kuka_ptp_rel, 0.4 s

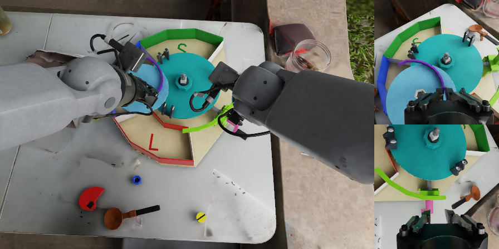R joints -86 -76 50 117 121 -32 -5, 459 -144 159, 32 -1 -95, 80 -54 28, 28. L joints 91 68 -57 -116 -145 20 -7, 495 65 171, 42 -27 -86, -58 -81 -3, 4. Camera 122 -27 896, 37 1 -93, 4 -100 0

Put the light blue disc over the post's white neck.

R: GRIP(26.7)
L: PTP_REL {A1 9.71, A2 8.66, A3 -6.99, A4 14.60, A5 4.68, A6 3.99, A7 9.16}
L: GRIP(0.0)
